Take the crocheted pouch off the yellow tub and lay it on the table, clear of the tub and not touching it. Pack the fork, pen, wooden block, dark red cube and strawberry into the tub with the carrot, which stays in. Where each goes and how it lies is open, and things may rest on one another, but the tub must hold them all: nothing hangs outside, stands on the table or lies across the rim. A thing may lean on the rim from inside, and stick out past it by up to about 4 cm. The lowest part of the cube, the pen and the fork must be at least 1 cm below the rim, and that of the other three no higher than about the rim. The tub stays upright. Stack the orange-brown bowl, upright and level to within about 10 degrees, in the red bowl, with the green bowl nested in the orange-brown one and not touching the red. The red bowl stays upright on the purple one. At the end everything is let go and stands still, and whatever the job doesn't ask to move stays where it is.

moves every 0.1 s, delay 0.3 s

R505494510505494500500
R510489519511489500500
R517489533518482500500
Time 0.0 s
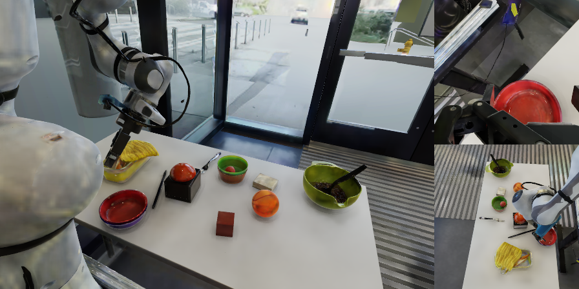C531 R429611393455575451464536586088e449474343

R522491543523477499500
R523494547526475500495
R523497548527475501495
R523500548527475503494
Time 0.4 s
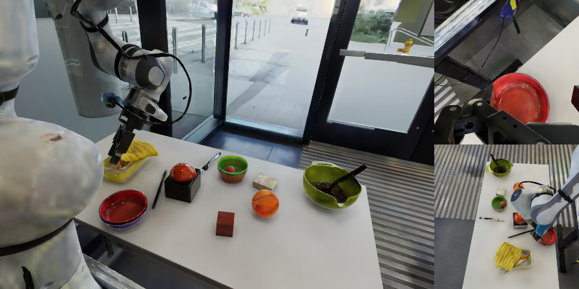C531 R431610399459578454455526585088e449474343

R524502547527475504500
R526504548526476505500
R526507549525477507500
R524510552524479510500
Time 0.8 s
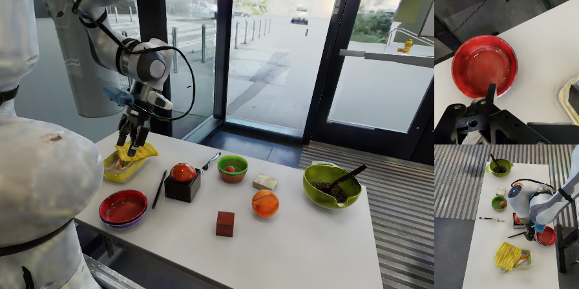C531 R437611412465588467434502575082e449474343

R520513554523480513500
R519515556522481515495
R518516558521482517495
R518517559520483518494
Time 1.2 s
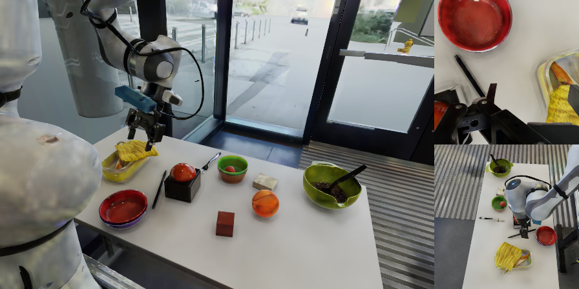C531 R445612424466592482419481555081e452476345

R517517560519484519500
R516517559518484521500
R514516559516484523500
R514517560514485525500
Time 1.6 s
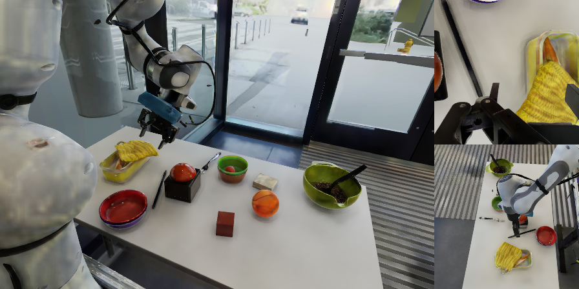C531 R451617438454589492415459532076e459482353

R514518561513485526500
R510522557511488524495
R507525552510490522495
R502518539507494515495
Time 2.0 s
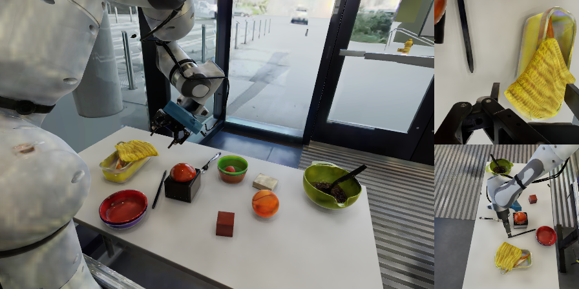C531 R456622450439579495421439511075e470496363

R500509528505497510500
R499499518503499505500
R499490512502499503500
R499488509502499502500
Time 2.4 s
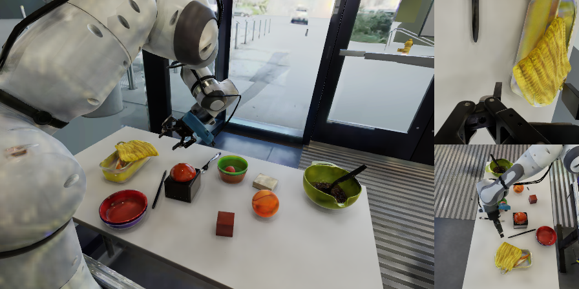C531 R459630461426567493433426499070e480514371

R500489507
R500493505
R500497502
hold
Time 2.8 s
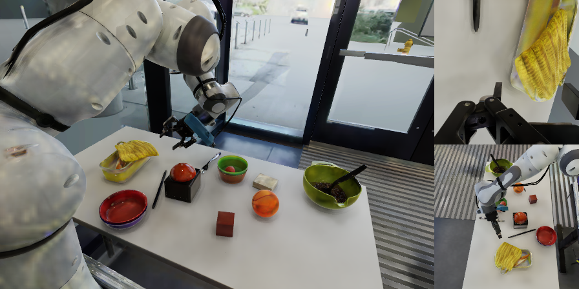C531 R458630464424565494435424497070e481519373

hold
hold
hold
hold
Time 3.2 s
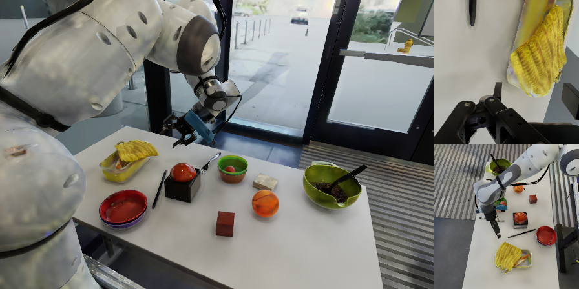C531 R459629465424565494435424496070e481519373

hold
hold
hold
hold
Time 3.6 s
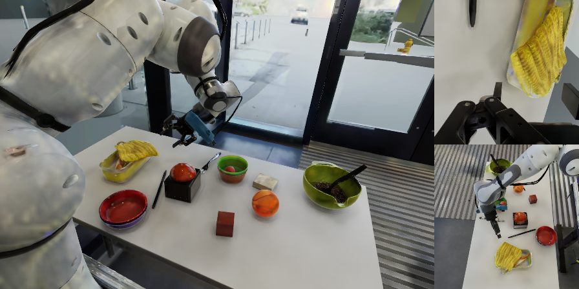C531 R459629465424564494436423496070e481519373

hold
R493506496
R484513491
R474522488
R467529487
R463532489
R462532493
R469527496
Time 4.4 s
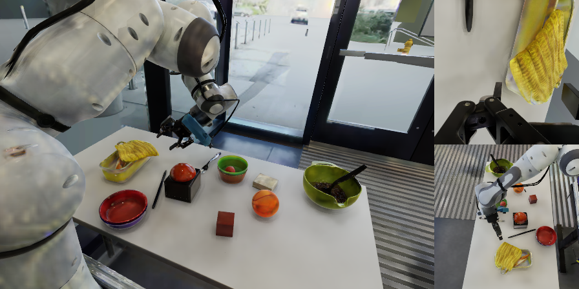C531 R454632463423564493436423496070e481519373

R475521498
R486513500
R493507500
R498497501502502499486
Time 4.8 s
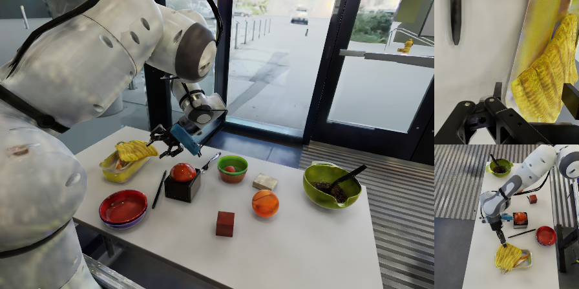C531 R444641460423563492437423496070e479521374

R499490501502502499486
R499485500501502499470
R501483498501501498482
R501481496500501498463
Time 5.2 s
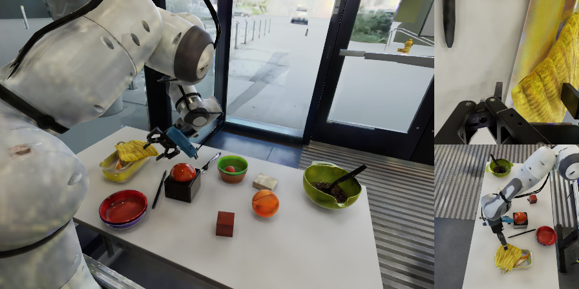C531 R441642460423563492437422496063e478521375

R502481494500502498479
R501486492499502498463
R501491491499502498479
R501495491499502498483
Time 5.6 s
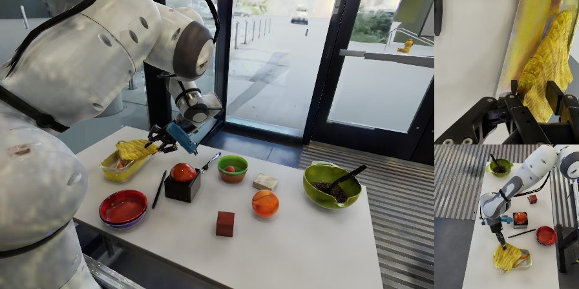C531 R441638462423563494437422495029e478520375

R502497492498502498491
R502498492499502498491
R502498493499502498491
R501498493
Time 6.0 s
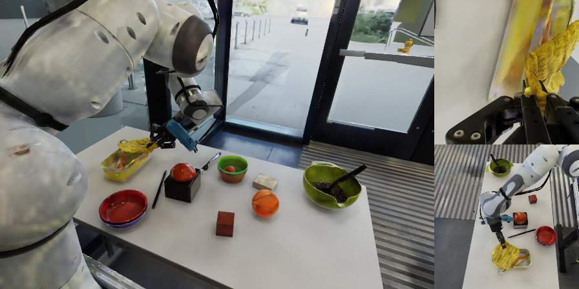C531 R441635462423563494437422494009e478517374

R501498494
R501498496
hold
hold
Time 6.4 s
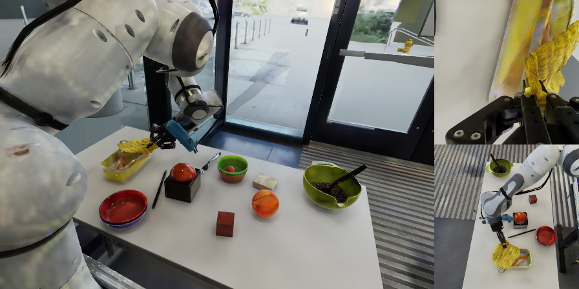C531 R441635461423563494437423496009e478516373

R499501502
R499502503
R499502503
R499502503
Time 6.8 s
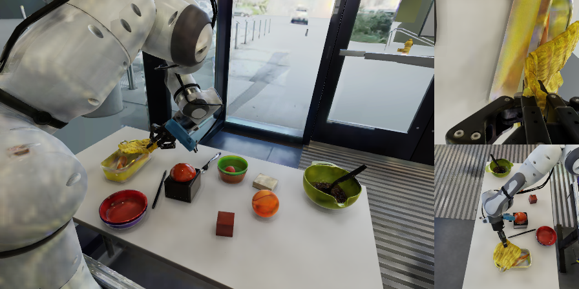C531 R442634459424564494436423496009e477514372

R499502503
R499502503
R499501503
R499501503
R500501503
R500501503
R500501503
R500501502
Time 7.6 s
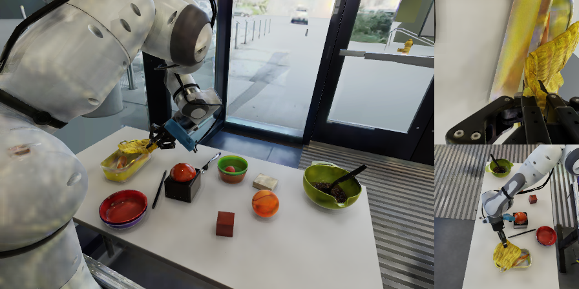C531 R441634460424565494435424496009e477514373

R501501502
R501502501
R500502501
hold
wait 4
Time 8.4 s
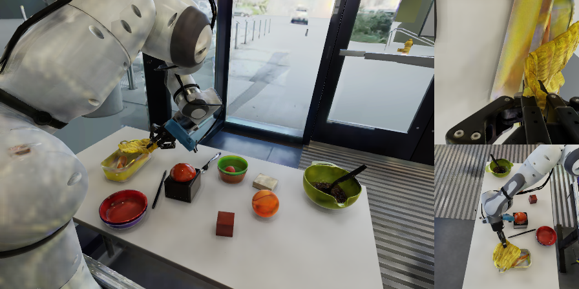C531 R442635460424565495436424496009e477515373

R496486500500500497491
R492473501500500493491
R487458502500500489491
R483446501501500485491
R479438497501499481491
R478436492501499479491
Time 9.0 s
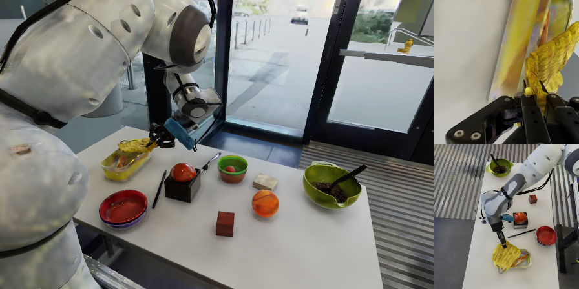C531 R441633462424565495435424497009e475513373

R476437488500498477491
R476438487500498476491
R478435489501499474491
R481430491501500474491
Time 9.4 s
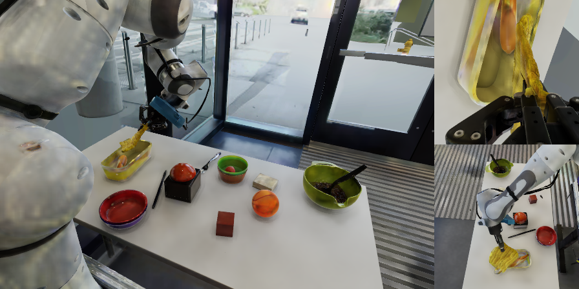C531 R432616467433574496426433496009e467501369

R510439508501504480491
R538450525501508486491
R564472540500512492491
R577490552499514495491
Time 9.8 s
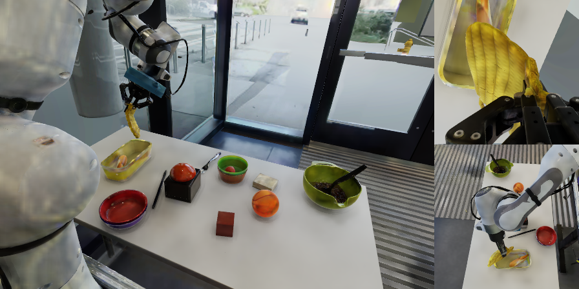C531 R422596469449586496414449496009e456489363

R576515557498514497491
R569534560498513498491
R552557550498509498491
R538571539498506498491
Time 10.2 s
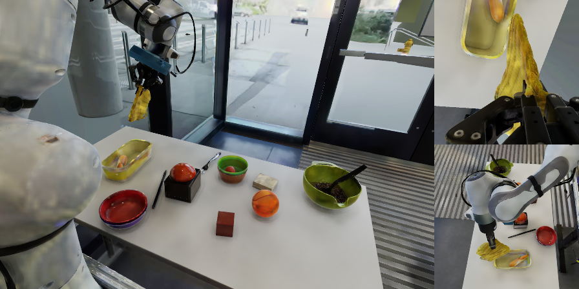C531 R436584480456590504410456507009e455489363

R533571521498503498491
R535563511499502497491
R541553503501501497491
R546545499502499497491
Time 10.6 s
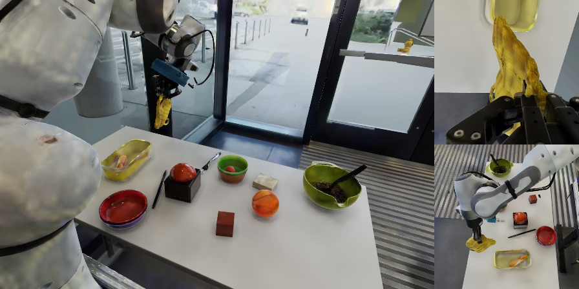C531 R449597492456590507412456517009e461503373

R550541496502498497491
R551541495502497497491
R551542495502497497491
R550545494502497497491
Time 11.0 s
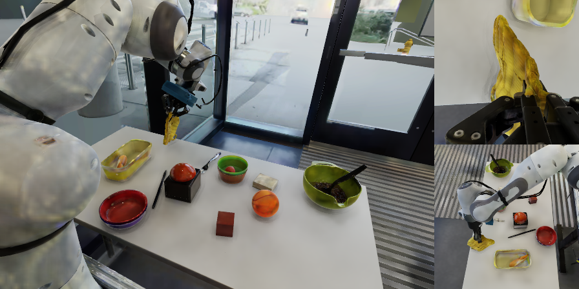C531 R459619493456590506413456521009e465516379

R544548492501497497491
R539546493501497497491
R537539496502497497491
R538531498502497497491
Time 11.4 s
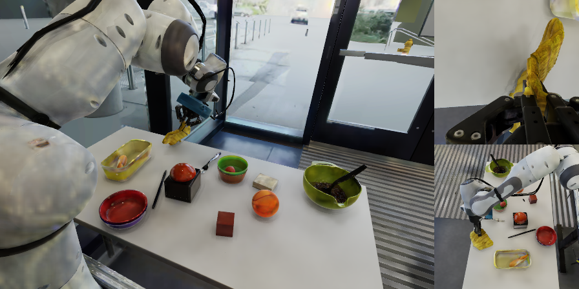C531 R473630491456590507413456521009e470524380

R538525499502497497491
R538523498502497497491
R529515498501497497491
R521509497500497497491
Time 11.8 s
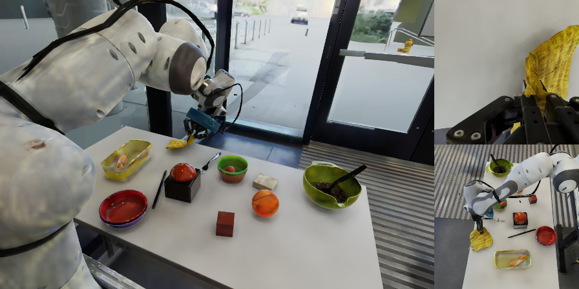C531 R481643489456590507413456521009e474533380

R515504497500497497540
R513502497500497497540
R512502496500497497540
R512502496500497497528
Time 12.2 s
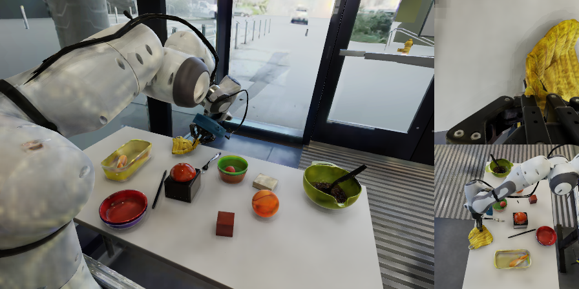C531 R486647489456589508413455520009e476539380

R509500497500498498516
R505499499
R502498500
R499498500
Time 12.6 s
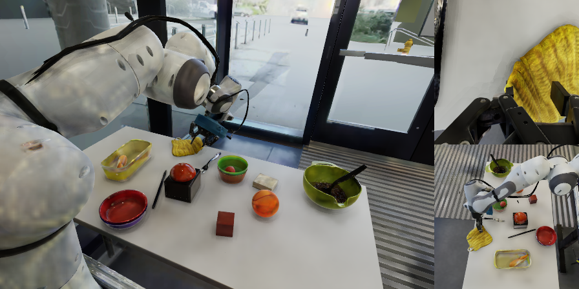C531 R488648488458590507412457519049e476540380

R497498500
R497499500
R498499500
hold
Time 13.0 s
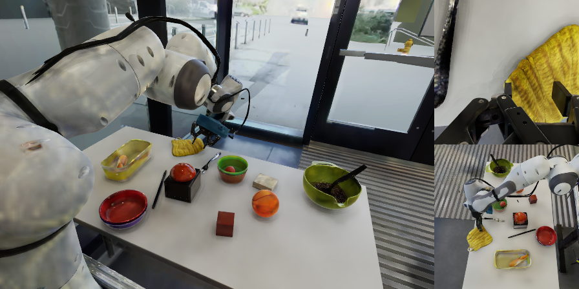C531 R490648488459591507411458518051e477540380

hold
R504487498
R509474498
R508459491499499499500
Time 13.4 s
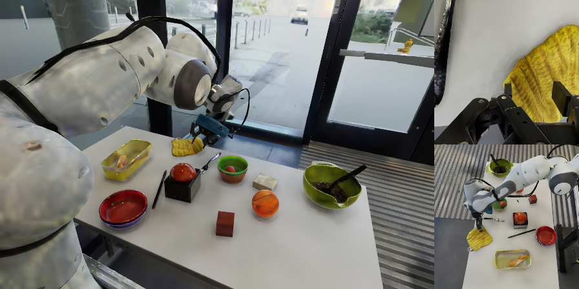C531 R489648488458591507411458518051e477540380

R506446485498498497500
R486454464496496492495
R466468443494494487495
R450486425492492483492
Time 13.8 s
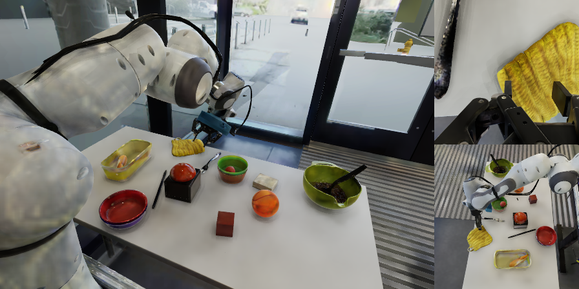C531 R492643489458591508411458518051e477537379

R443497414491492480500
R444504408491494479494
R451505407492495478500
R458508409493496478493
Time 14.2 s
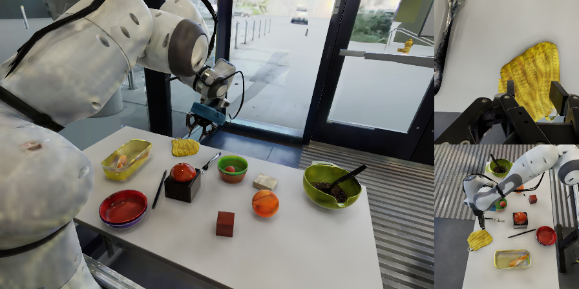C531 R484635481466594502406466511044e473520377

R462509413495497479500
R472511428497499483495
R481511443499500487500
R495504462500502491500
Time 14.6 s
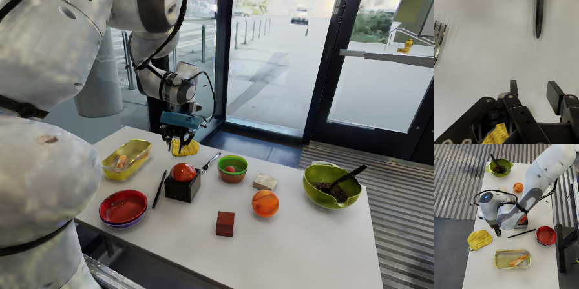C531 R466640459486599491401486503037e461503373

R506498476501503494500
R512492485502504496500
R513489489502504497500
R511489490502504497500
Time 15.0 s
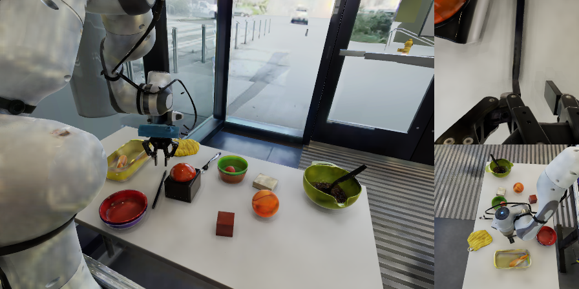C531 R456645445497599487400497499034e452497371

R509490490502504498500
R506492489502503498500
R502495488
R499499489
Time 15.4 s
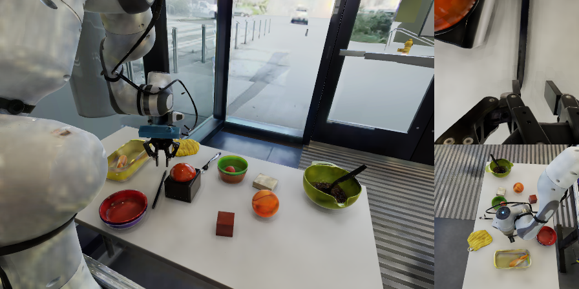C531 R458645445498599487400498500034e452496370

R498502493
R499503498
R500503501
R501502503
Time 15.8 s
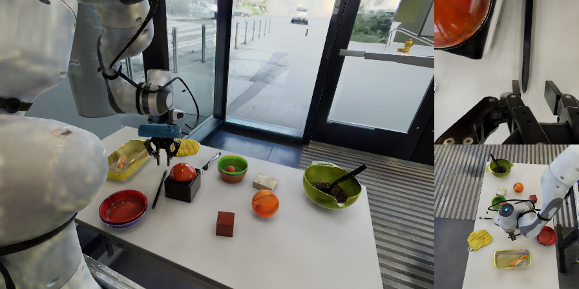C531 R459642442500599489400500502034e451493368

R501502503
R501502503
R500502503
R500502503
R500502503
R500502503
R500502503
R500503503
R500503502
R500503501
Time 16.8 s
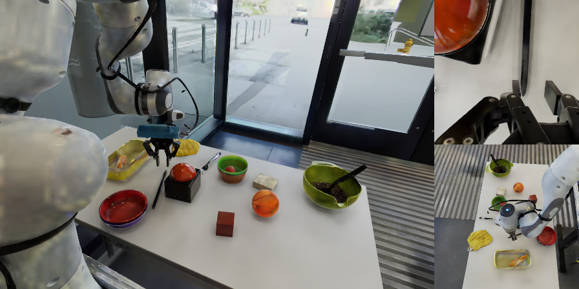C531 R459642442500599489400500502034e451493367

R500503500
hold
hold
hold
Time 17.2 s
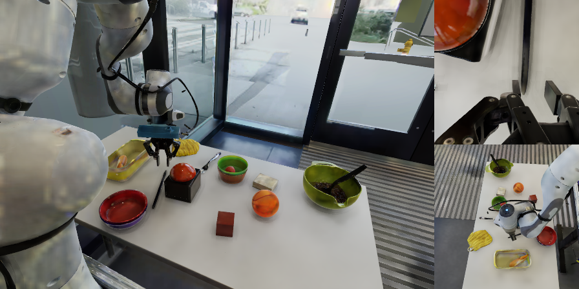C531 R459643442500599489400500502034e451493368

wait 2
R500511498
R501523496
R501528496
R501529497
R502524499
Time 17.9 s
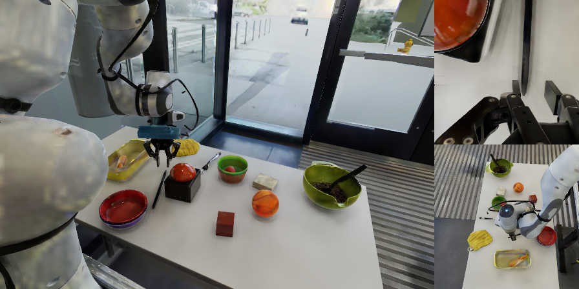C531 R459644442500599489400500502034e451495369

R502518501
R503512503
R503508503
R502506503
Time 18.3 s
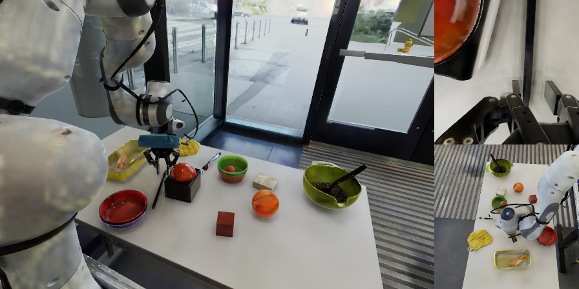C531 R459652440499599488400500503034e452498372

R502507502
R502507501
R502507501
R502507501
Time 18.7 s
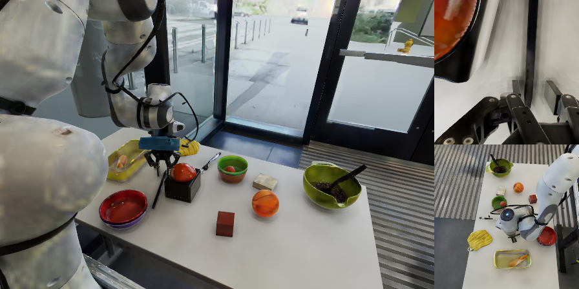C531 R459654441499599488400500503034e452500373

R502507501
R502507501
R502507501
R502507500
R502507500
R502507500
R502507500
R502501499
R502496499
R502497499
R501498499
R501498499500500500466
R501498499500500500466
R501498499499500500468
R498499497499500500485
R497499497499499500492
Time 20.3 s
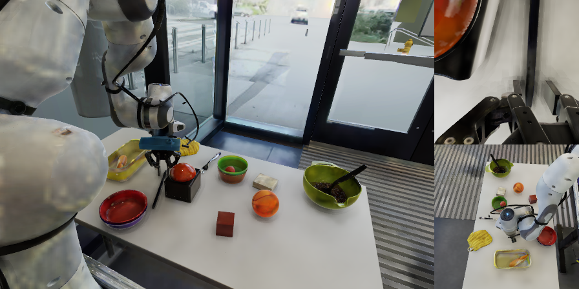C531 R460654441500599489400500503024e452500373

R497499497499499500492
R497499497499499500492
R497499497
R497499497
R497499497
R497499497
R501487500
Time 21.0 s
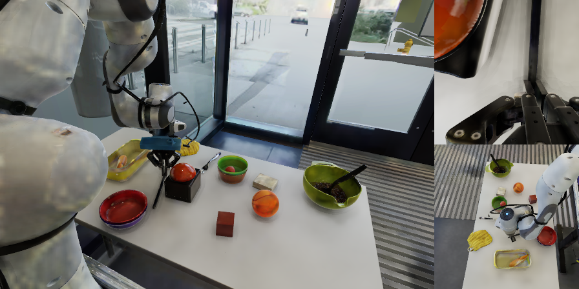C531 R460654442500599489400500503008e452500373

R504476502
R501456504499501500492
R499436507498502500492
R486421515496506500492
R474413523495509501492
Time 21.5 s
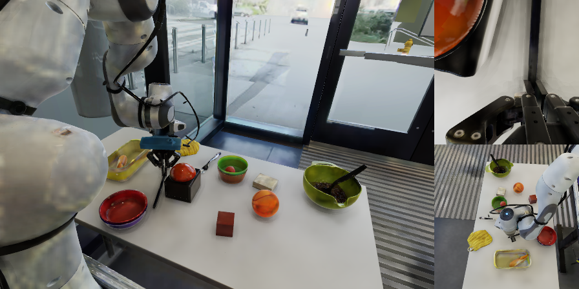C531 R460653442500599489400500502008e452499372

R458424535492514501492
R446439544491518501492
R438463550489520503492
R434483555489521504492
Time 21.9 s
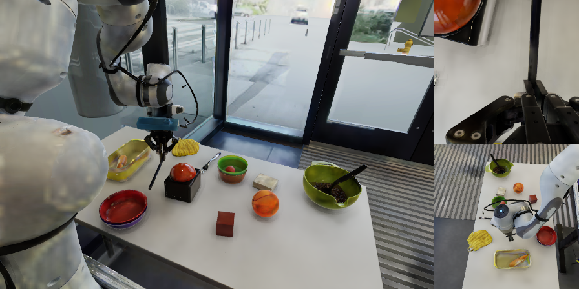C531 R457636447500599484400500506008e450494368

R445503550490518504492
R458516544492516504492
R475515531495511504492
R486507520497508504492
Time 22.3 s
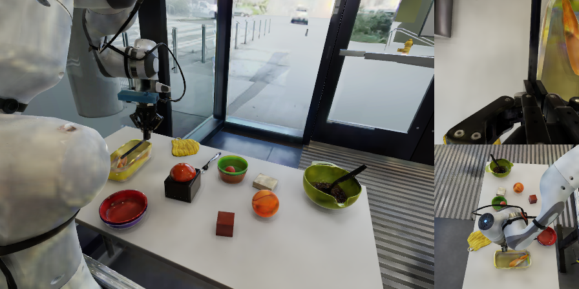C531 R440622459496597475402502522008e445497371

R492496511498505503492
R493487507499504503492
R493483505499504503492
R493484504499504503492
